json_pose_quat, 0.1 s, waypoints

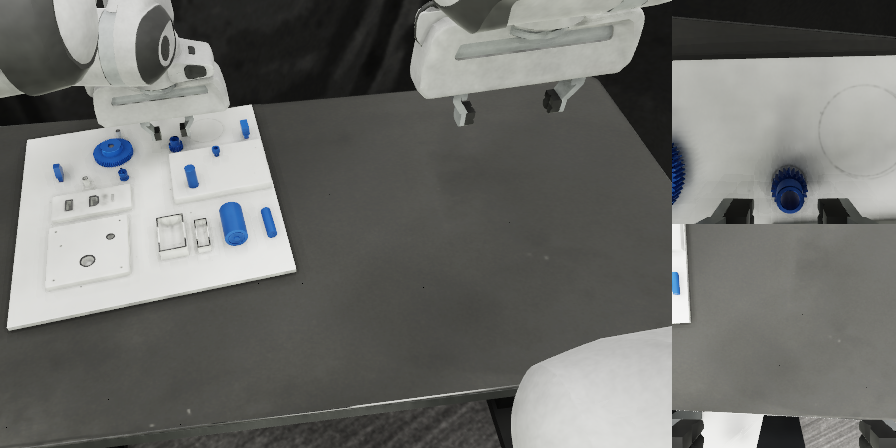R 334 -242 320, 1 -2 -100, 2 -100 2, 78. L 696 142 46, -1 0 -100, 6 -100 0, 32. Camera -122 5 700, 66 -11 -75, -17 -99 0
{"right": {"position": [0.334, -0.242, 0.320], "rotation": [0.010, 1.000, 0.011, 0.007], "gripper": 0.078}, "left": {"position": [0.696, 0.142, 0.046], "rotation": [0.001, -1.000, -0.030, 0.004], "gripper": 0.032}}

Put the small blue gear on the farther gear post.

{"left": {"position": [0.699, 0.140, 0.046], "rotation": [0.000, -0.999, -0.041, 0.002], "gripper": 0.033}}
